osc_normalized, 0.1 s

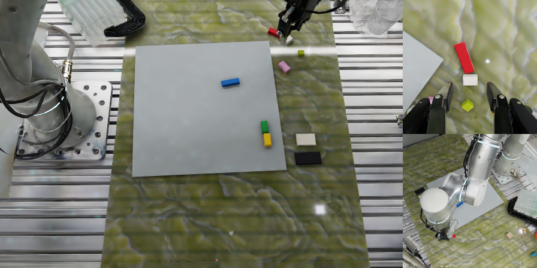R 600 245 38, -1 0 -100, 76 65 -1, 46. Camera 356 -357 827, 0 36 -93, 100 0 -1

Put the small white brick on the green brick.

[0.000, 0.001, -0.031, 0.000, 0.000, 0.000, 0.03]
